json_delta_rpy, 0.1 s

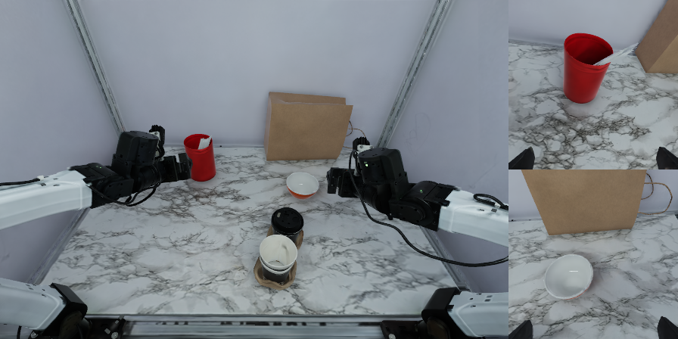R 323 -248 210, 89 7 -45, 4 -100 -8, 94. L 360 230 211, 86 -18 -47, -8 -97 22, 94. Camera -176 9 646, 77 -1 -64, 0 -100 1

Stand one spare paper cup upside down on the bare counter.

{"right": {"position": {"x": -7.7, "y": 21.4, "z": 1.9}, "rotation": {"roll": -0.7, "pitch": 1.2, "yaw": 3.8}}}
